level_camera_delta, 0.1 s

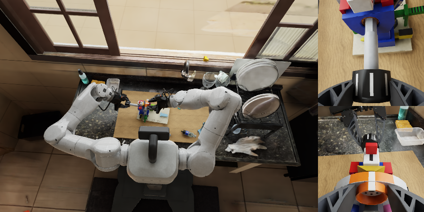R -53 1056 570, -85 50 16, 18 0 98, 34. L -205 1094 596, 54 84 12, -17 25 -95, 40. Camera 1209, 1 88 47, 100 -1 0

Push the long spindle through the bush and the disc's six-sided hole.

R500500500500500500466 L506502498500501500460
